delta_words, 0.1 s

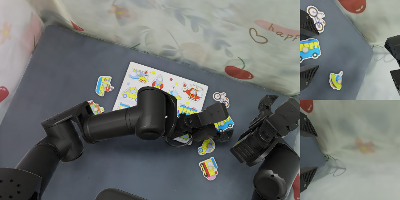R 399 860 188, 59 62 52, 66 0 -75, 63. L 252 965 162, 68 71 21, 29 0 -96, 63. Camera 1015, 0 97 24, 100 0 0

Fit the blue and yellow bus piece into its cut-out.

R right 0 tipaway 0 open 1 L right 0 open 1
